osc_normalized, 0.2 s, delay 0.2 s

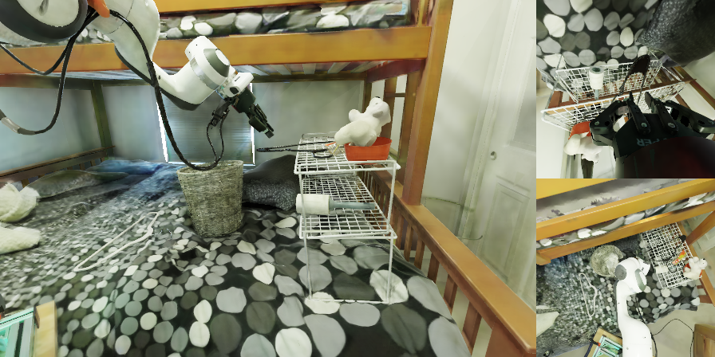R 765 230 410, 61 -19 -77, 59 75 29, 32. Camera 224 -488 528, 57 77 -30, 80 -60 -1

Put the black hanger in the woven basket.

[0.001, -0.002, 0.000, 0.000, 0.000, 0.000, 0.29]
